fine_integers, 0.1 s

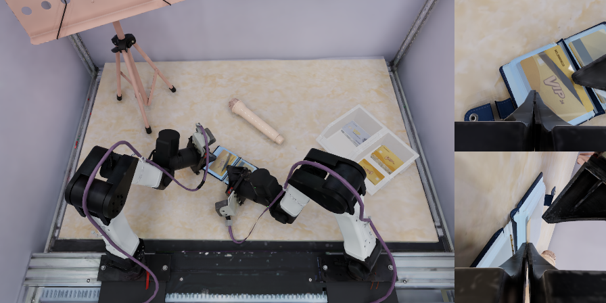R 296 44 19, 50 78 -38, 21 32 92, 2. L 338 96 33, 47 -78 -42, -85 -52 1, 0. Camera -158 15 962, 48 3 -87, 1 -100 -3
29634,4398,1860,6711,22798,15233,189,33791,9609,3299,19892,-11069,12618,0

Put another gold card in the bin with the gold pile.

29319,4061,2077,6726,22849,15160,0,33874,9904,3015,20067,-11054,12504,0
